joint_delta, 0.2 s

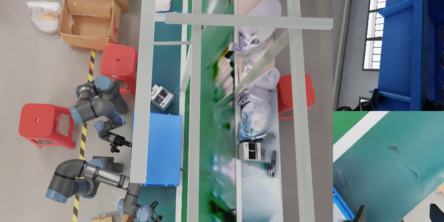R joints -106 -84 -114 -67 88 24, 388 -564 220, 6 -6 -100, -66 -75 0, 87. L joints -156 -126 -138 -68 -135 -68, 253 -144 134, 89 -30 33, 33 -7 -94, 54. Camera 486 -298 2127, -1 21 -98, 100 4 0

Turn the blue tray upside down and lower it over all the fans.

R500500500500500500501 L507467487520536470509
